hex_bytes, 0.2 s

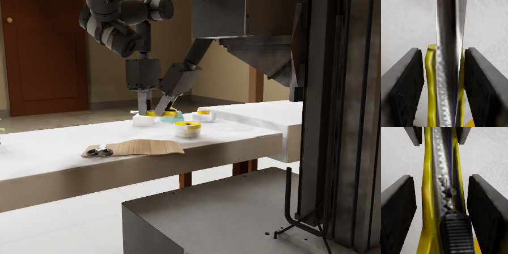R -87 176 1193, -51 84 20, 35 -1 94, 34. L -142 181 1212, 0 100 0, 33 0 95, 25. Camera 265, 0 19 98, 100 0 0

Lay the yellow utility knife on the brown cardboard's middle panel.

800800800800800800B0E800800800800800800CAB
